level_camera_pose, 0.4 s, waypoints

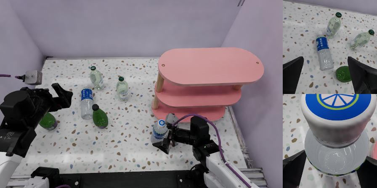R 86 743 269, -90 31 32, 35 5 94, 86. L -311 569 368, 7 31 95, 97 -22 0, 86. Camera 838, 1 84 55, 100 -2 0
R521686317410531532535505594086 L422642342507531595597478500086

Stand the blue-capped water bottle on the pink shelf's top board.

R522685320411529536538501592086
